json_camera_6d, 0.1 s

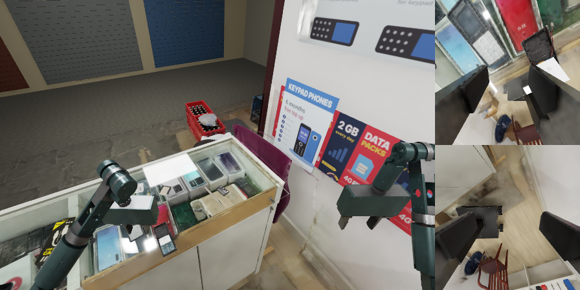R 431 245 643, 2 81 59, 100 -1 -2, 80. L -253 269 662, -1 75 66, 100 2 0, 48. Base. Camera 688, 0 -80 -60
{"right": {"position": [0.431, 0.245, 0.643], "rotation": [0.012, -0.590, 0.807, 1.000, -0.012, -0.023], "gripper": 0.080}, "left": {"position": [-0.253, 0.269, 0.662], "rotation": [0.014, -0.662, 0.750, 1.000, 0.018, -0.003], "gripper": 0.048}, "base": [0.000, 0.000, 0.000]}

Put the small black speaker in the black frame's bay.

{"right": {"position": [0.431, 0.245, 0.643], "rotation": [0.012, -0.589, 0.808, 1.000, -0.012, -0.023], "gripper": 0.080}, "left": {"position": [-0.298, 0.274, 0.664], "rotation": [0.309, -0.612, 0.728, 0.951, 0.200, -0.235], "gripper": 0.048}, "base": [0.000, 0.000, 0.000]}
